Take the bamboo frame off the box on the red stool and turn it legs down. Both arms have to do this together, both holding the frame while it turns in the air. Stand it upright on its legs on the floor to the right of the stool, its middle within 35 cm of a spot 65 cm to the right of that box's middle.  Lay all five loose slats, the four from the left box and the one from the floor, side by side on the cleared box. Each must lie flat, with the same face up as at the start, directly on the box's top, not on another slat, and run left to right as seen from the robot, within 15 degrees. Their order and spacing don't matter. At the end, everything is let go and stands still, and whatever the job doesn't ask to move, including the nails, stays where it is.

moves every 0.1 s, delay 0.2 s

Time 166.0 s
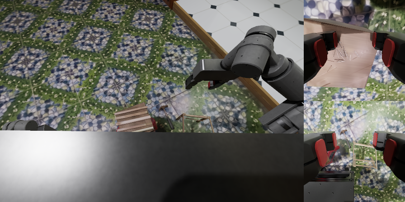C564 R568670354500596528600500498106e618598292 L358767281510599490527488405106e358619235 E500565

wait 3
L501499501
L503498501
L506492503
L509487505
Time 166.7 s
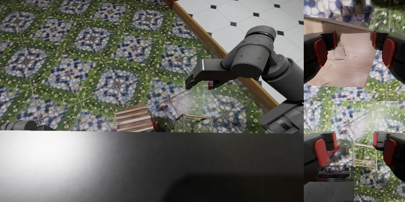C564 R568670354500596528600500498106e618598292 L358767281510599491528488405106e358619234 E500565

L510485509
L509484513
L510482516
L511481517
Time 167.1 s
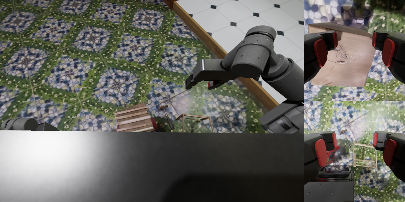C564 R568670354500596528600500498106e618598292 L363761283511599490528487405106e358619234 E500565

L511481517
L510481517
L505488510
L502496503
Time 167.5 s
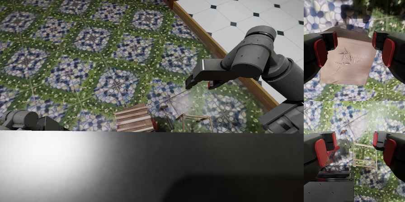C564 R568670354500596528600500498106e618598292 L367754291511599490528487405106e358619237 E500565

hold
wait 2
L487502491500500502500
L475505483499499504500
L465507475498498505500
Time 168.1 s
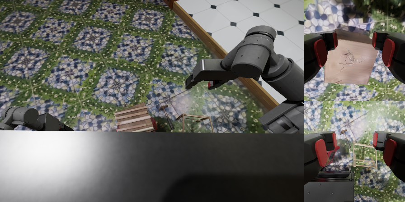C564 R568670354500596528600500498106e618598292 L367752292510599491528488405106e357618236 E500565

L460507472499498505500
L458508471499498505500
L458508470498498505500
L460510472498498505500
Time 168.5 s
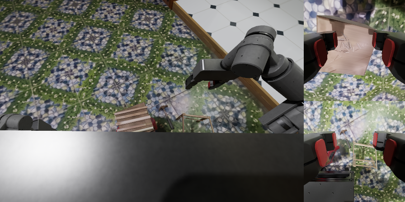C564 R568670354500596528600500498106e618598292 L351756281503599489532489406106e355616231 E500565

L463513473499499504500
L471518476
L478521479499499501500
L493516491
